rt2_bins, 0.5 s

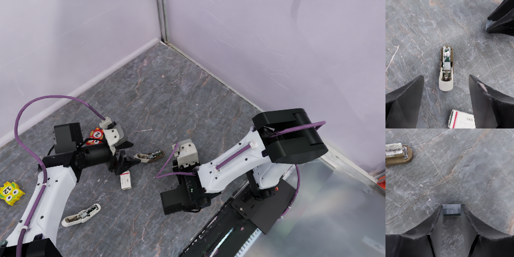R 215 -192 34, 74 -43 -52, -47 -88 6, 24. L 345 -94 105, -28 -87 -41, -95 30 0, 58. Camera -1 8 805, 34 -36 -87, -72 -70 1

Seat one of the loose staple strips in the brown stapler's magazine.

0 127 129 117 118 108 128 202 128 128 128 128 128 128 81
